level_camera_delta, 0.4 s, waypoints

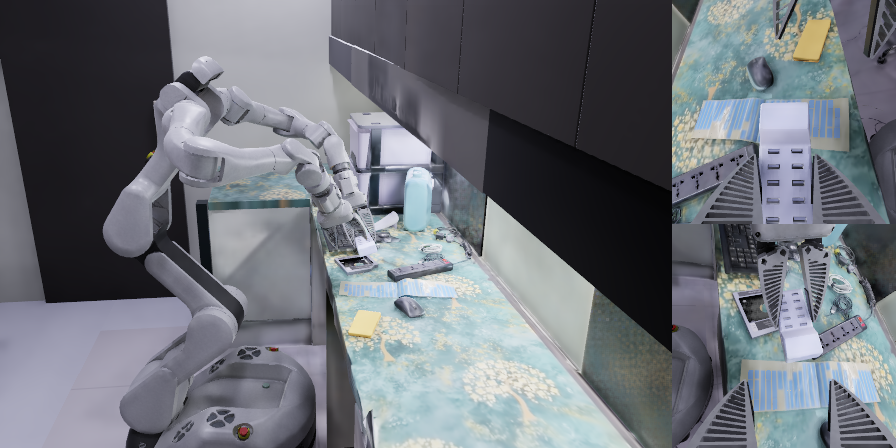R 44 672 1698, 35 81 47, 93 -35 -10, 84. L 92 725 1824, 30 82 -49, -95 29 -10, 59. Camera 854, 0 34 94, 100 0 0

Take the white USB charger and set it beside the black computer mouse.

R500500500500500500499 L489494472501513496484
